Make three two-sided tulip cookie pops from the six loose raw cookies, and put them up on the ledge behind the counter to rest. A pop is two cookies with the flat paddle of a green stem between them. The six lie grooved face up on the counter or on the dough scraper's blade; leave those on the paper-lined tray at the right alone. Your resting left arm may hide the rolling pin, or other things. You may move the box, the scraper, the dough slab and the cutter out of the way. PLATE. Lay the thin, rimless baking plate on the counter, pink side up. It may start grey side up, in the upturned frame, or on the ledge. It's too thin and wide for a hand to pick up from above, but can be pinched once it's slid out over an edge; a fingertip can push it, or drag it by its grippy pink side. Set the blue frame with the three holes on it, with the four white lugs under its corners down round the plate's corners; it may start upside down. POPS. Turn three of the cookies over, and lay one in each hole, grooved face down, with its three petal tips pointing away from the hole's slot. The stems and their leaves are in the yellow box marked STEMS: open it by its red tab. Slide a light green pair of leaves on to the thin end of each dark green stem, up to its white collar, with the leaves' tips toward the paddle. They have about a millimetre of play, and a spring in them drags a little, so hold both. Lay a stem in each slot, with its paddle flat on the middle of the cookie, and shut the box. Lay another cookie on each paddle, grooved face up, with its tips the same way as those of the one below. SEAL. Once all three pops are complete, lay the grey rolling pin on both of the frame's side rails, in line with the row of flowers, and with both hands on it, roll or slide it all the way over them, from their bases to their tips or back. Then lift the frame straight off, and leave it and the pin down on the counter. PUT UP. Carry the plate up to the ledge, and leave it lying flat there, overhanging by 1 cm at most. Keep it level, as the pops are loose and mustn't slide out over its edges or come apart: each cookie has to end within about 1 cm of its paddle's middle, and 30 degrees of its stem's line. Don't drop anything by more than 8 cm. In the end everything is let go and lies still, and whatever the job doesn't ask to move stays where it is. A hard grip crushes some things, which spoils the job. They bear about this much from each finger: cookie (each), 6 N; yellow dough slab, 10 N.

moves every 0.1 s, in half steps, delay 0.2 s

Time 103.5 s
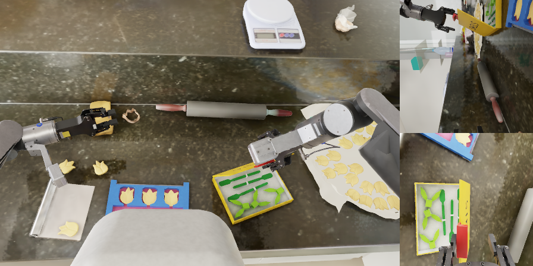C555 R557670355466592521465467588050e628622279 L463677383593500536500600500030e394651287

R472490555497502490500
R471498563495502487500e446452571
R472500557495502487500e447450559
R478506558498502486500
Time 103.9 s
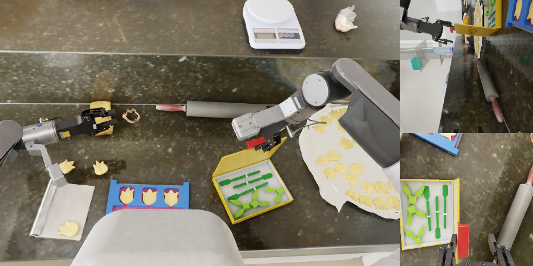C555 R552667367474595519464473589050e620616293 L463677383593500536500600500030e394651287

R473514563497502488500
R474518552497502490500
R475526550495502487500e435470547
R474534554494502485500e422468550
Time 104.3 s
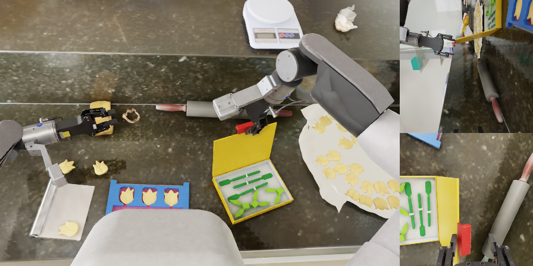C555 R547669379483597517463478590050e609609305 L463677383593500536500600500030e394651287

R486520539497500490500
R486520533499500492500
R486528533497502492500
R483528524497500494500e449484523
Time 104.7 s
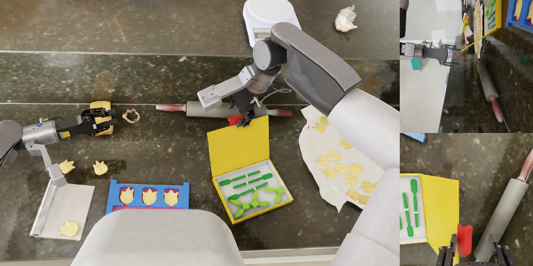C555 R544673387490598514463483591050e597605313 L463677383593500536500600500030e394651287

R491516509e471480507
R504502504
R500464502
R498432500
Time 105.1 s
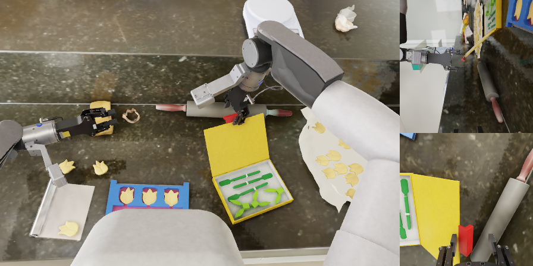C555 R542677391494599513463486592050e590603316 L463677383593500536500600500030e394651287

R495444506
R493478505e492484497
R494500499e494492499
hold
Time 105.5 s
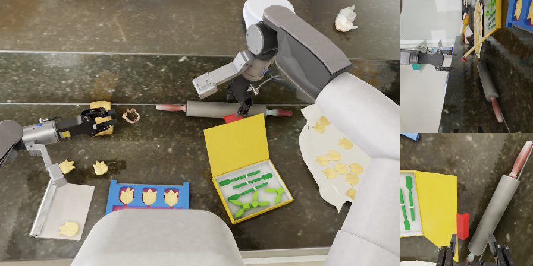C555 R542668391494599513463486592050e589599315 L463677383593500536500600500030e394651287

hold
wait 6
R511502471
R522502444
R531498439
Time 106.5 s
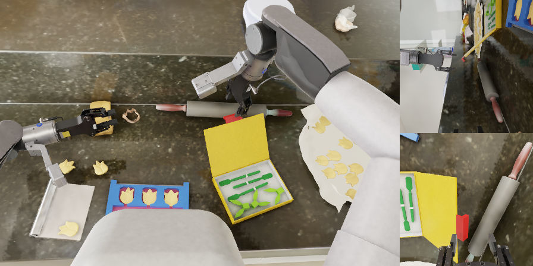C555 R542668390494599513462486592050e590598314 L463677383593500536500600500030e394651287

R529506439498500500462e541472454
R525516434498500500462e537472456
R526518440498500498474
R518524442496500502493
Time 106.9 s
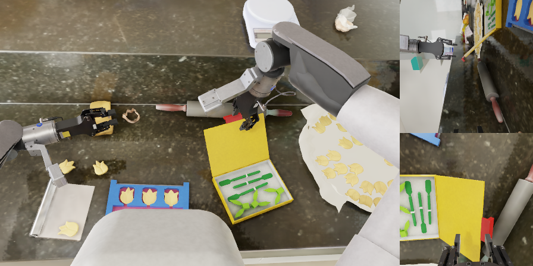C555 R546670378493599512462486592029e599596307 L463677383593500536500600500030e394651287

R516534441494500503500
R516536443494500501500
R514536441494500501500
R515538439494500503500
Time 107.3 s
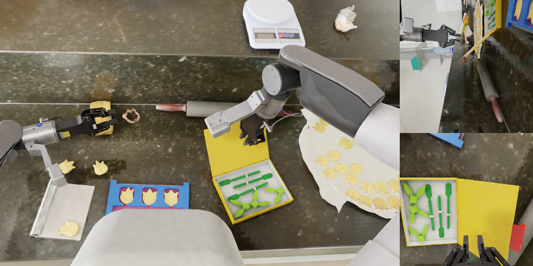C555 R549676366492599509462489592013e606596301 L463677383593500536500600500030e394651287

R514536441494500503500
R514536441494500501500
R513538439494500501500
R514538441492500503500
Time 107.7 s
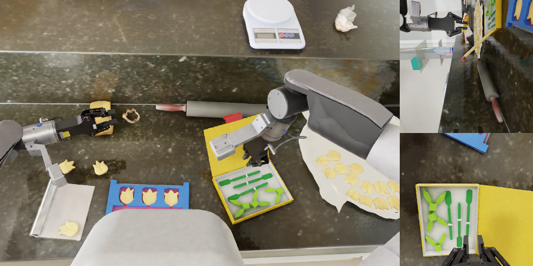C555 R551683355491599505462492592013e612599296 L463677383593500536500600500030e394651287

R514536441492500503500
R512536441494500501500
R510534445494500501500
R508522465e522534482
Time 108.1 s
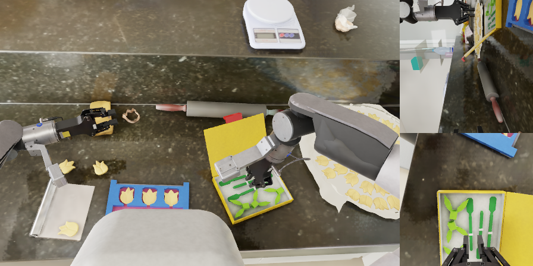C555 R554690343489599500462496593013e618603291 L463677383593500536500600500030e394651287

R507518473e522534482
R503518470498500504500
R503518468
R505516476496500502500
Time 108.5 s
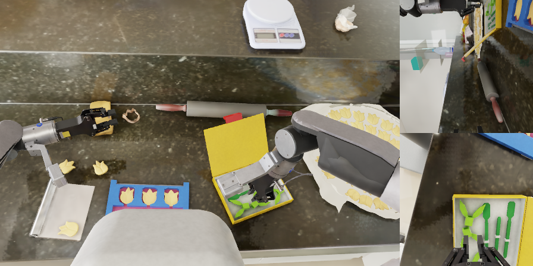C555 R555695336489599498462498593013e622608288 L463677383593500536500600500030e394651287

R504514480
R506512485
R504510484
R503508486498500502500e509520491
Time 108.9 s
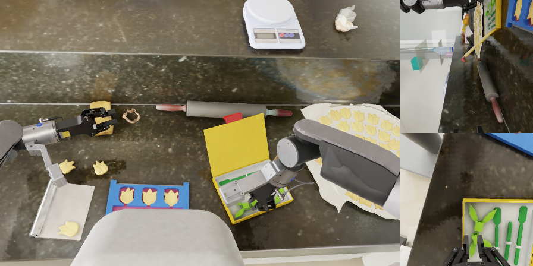C555 R556697332488599496462499592013e624611285 L463677383593500536500600500030e394651287

R503508486e509520491
R501508486
R501506490
R500504496
